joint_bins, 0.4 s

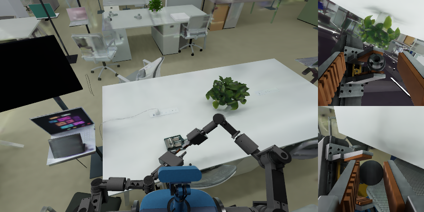R joints 32 70 -54 -37 -84 -159, 408 -109 217, -27 71 -65, 13 -64 -76, 18. L joints 9 79 -105 15 46 77, 375 -84 207, 64 -75 -17, 63 64 -43, 43. Camera -41 78 1137, 67 -2 -75, -3 -100 0

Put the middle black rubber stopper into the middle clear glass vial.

128 128 128 128 128 128 42 130 126 124 129 130 129 158
